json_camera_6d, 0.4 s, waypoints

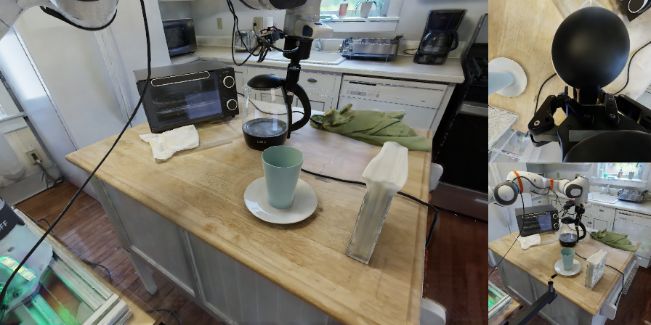R 139 -201 730, -5 83 56, 20 -54 82, 67. Camera 398, -4 -84 -55
{"arm": {"position": [0.139, -0.201, 0.730], "rotation": [-0.979, -0.151, 0.139, 0.199, -0.543, 0.816], "gripper": 0.067}}

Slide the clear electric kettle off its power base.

{"arm": {"position": [0.141, -0.201, 0.731], "rotation": [-0.979, -0.151, 0.139, 0.200, -0.543, 0.816], "gripper": 0.015}}
